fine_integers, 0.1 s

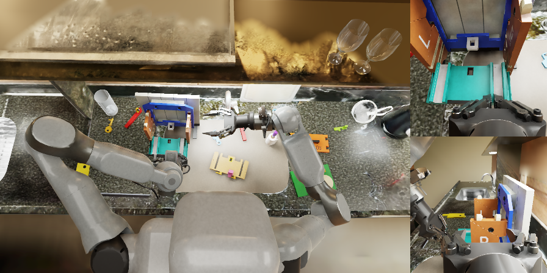R 455 -12 217, 1 97 -26, 100 -1 1, 76. L 368 96 90, 54 -1 -84, -4 -100 -1, 7. Camera 50 -5 1217, 33 -1 -94, 1 -100 1
45460,-1225,21659,-14081,-13982,-10876,7619,36822,9558,9004,30134,-701,8788,666

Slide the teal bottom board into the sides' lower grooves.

45461,-1223,21645,-14090,-13976,-10862,7591,37610,9275,9201,30052,-767,8864,0
